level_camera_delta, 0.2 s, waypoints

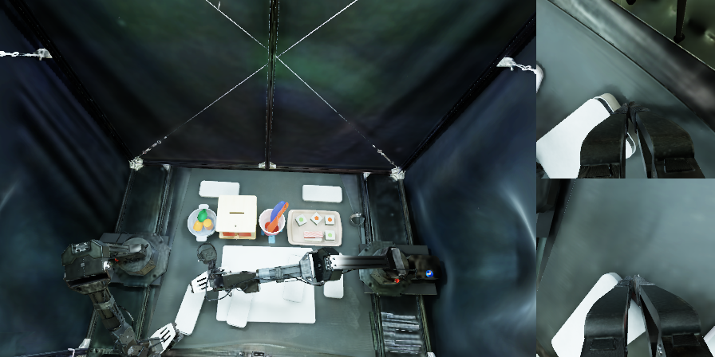R -238 1208 151, -60 79 14, 76 50 42, 0. L -287 1216 -42, 50 86 6, -69 44 -57, 0. Camera 1234, 2 90 43, 100 -2 0

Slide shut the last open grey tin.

R501511492500498499500 L500500500500500500500
